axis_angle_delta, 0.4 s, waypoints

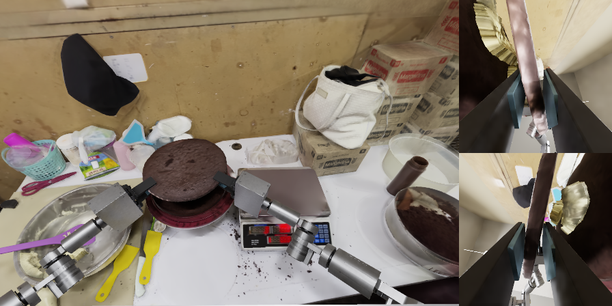R 494 38 272, 51 86 10, 17 1 -99, 18. L 477 242 268, 71 -70 9, -16 -3 99, 18. Base. Camera 73 3 792, 72 0 -70, 0 -100 -1

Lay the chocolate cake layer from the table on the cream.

right position: 1.7 0.1 -0.1; rotation: 0.50 0.19 -0.85 0.1; gripper: 1.7
left position: 1.7 0.1 -0.1; gripper: 1.7
base: 0.0 0.0 0.0
